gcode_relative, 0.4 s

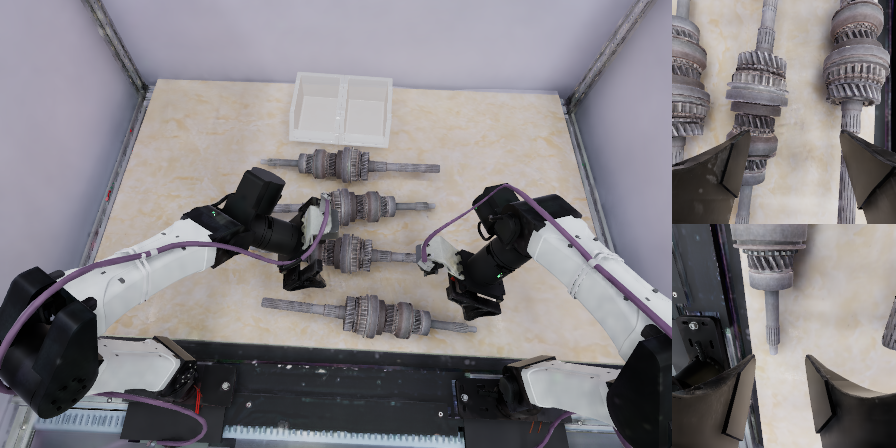R 154 -214 97, -21 40 -89, 97 -3 -24, 50. L 220 55 116, 4 -81 -59, -99 -9 6, 90. Camera -81 16 840, 46 2 -89, 4 -100 0

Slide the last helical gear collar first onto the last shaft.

T1 G91 G1 X4.9 Y0.4 Z6.5 A0.3 B-0.3 C0.1 S50.3
T2 G91 G1 X1.4 Y0.1 Z1.5 A-0.2 B-0.3 C0.1 S90.5
